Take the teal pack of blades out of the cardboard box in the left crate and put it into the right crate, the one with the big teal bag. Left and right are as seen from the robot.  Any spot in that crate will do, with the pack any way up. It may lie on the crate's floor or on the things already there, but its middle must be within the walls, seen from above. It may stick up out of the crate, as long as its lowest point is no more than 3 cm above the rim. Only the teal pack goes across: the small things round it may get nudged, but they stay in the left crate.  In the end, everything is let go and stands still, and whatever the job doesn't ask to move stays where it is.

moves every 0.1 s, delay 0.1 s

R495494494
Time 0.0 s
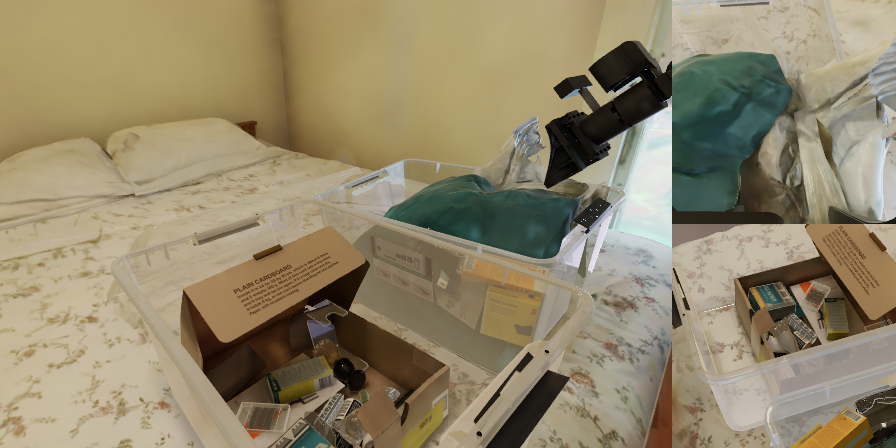C525 R606564428451569554574500567074

R490487488
R482482479499499501500
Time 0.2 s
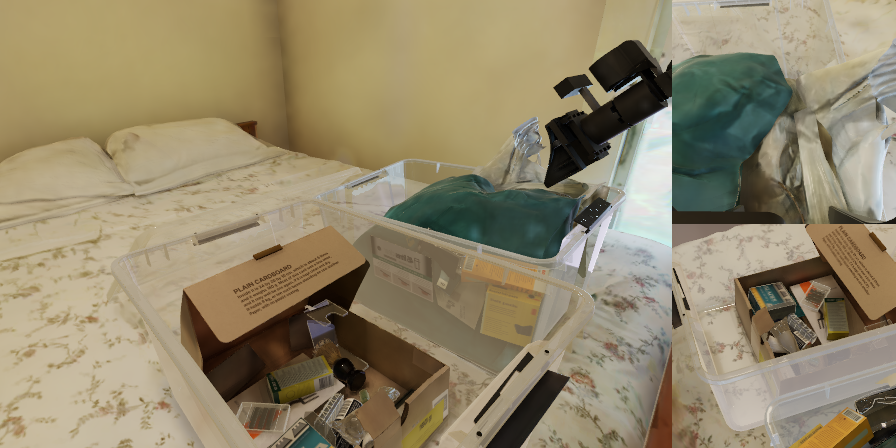C525 R604562427450567555574500567074

R478482471497500500500
R480489470495501499500
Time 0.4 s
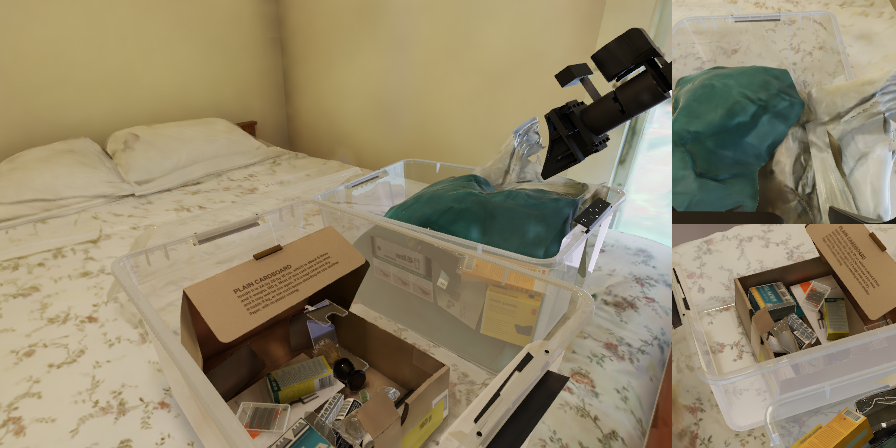C525 R599556423446564555572501570074

R480497469493502497500
R480504470492502496500
